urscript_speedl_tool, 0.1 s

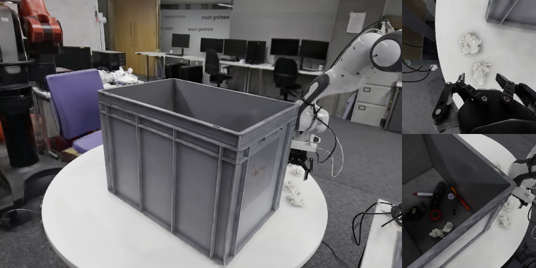R 434 597 1019, -7 96 -26, -88 6 46, 87. Camera 649, 2 37 93, 100 -5 0

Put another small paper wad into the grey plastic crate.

speedl(in_tool([0.000, -0.001, 0.029, 0.00, 0.00, 0.00]), a=5)
rq_move(0)
